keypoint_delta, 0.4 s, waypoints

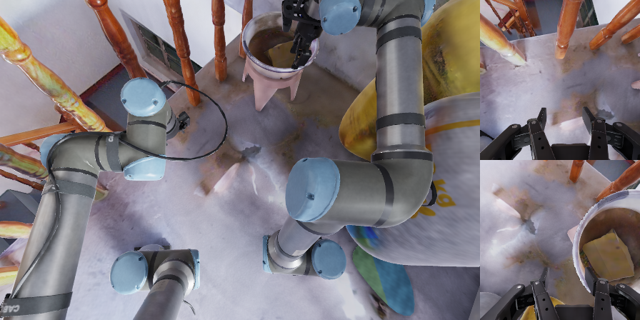R 209 596 574, -9 100 3, 1 -2 100, 62. L -184 677 319, -5 98 22, 77 -9 62, 62. Camera 992, 4 94 33, 100 -5 0

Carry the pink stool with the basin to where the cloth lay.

R500520440564500507476500493 L552548561474502501558506455
